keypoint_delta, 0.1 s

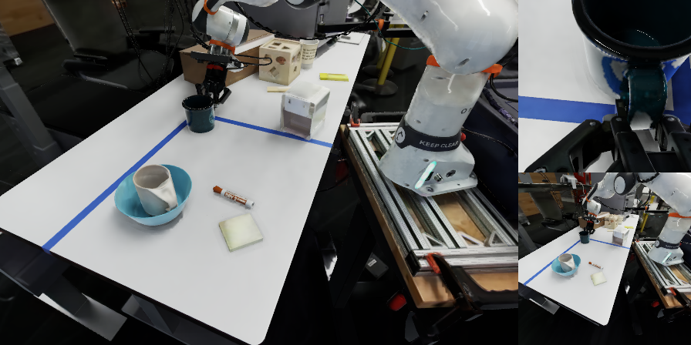R -178 510 886, -20 74 -64, -96 0 30, 25. Camera 535, 0 68 74, 100 -1 0

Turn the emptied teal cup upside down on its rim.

R499477496477502508524502493
